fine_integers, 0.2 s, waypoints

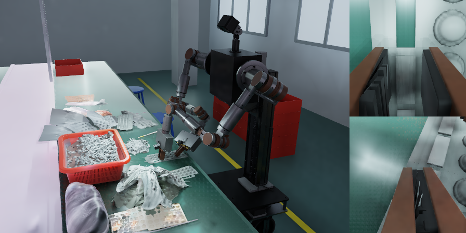R 348 87 25, 77 30 -56, 36 -93 0, 0. L 445 89 25, 18 1 -98, 3 -100 0, 15. Camera 938 1681 876, -32 -88 -34, -94 34 0
34797,8726,2474,-25866,-4836,-13693,0,44487,8893,2479,-31254,-487,-2903,1539

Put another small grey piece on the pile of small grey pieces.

34795,8669,2471,-25938,-4909,-13648,0,44478,9056,2376,-31203,-427,-2993,1491
